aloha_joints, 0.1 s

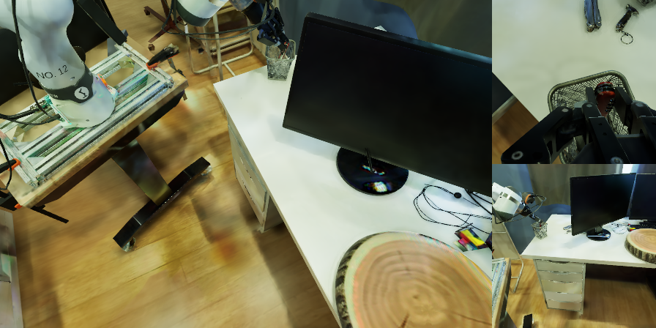R joints 127 51 -62 -132 -34 190 -77, 552 -291 139, 29 -62 -73, -93 -36 -6, 26. Camera -67 -695 733, 33 31 -89, 67 -74 -1
[2.220, 0.898, -1.085, -2.302, -0.589, 3.309, -1.336, 0.29]

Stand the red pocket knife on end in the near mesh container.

[2.199, 1.012, -1.066, -2.250, -0.539, 3.356, -1.284, 0.00]
